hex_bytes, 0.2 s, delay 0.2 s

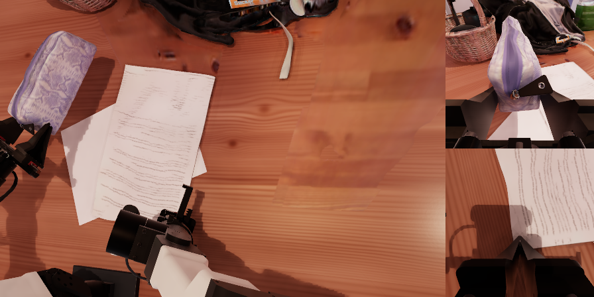R -418 730 16, -49 85 19, 37 1 93, 0. L -636 614 211, 51 34 79, 84 0 -54, 53. Camera 744, -40 90 19, 92 40 0

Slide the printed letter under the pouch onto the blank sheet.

85F7DA8398178097EAFFF800800800800800800DC7
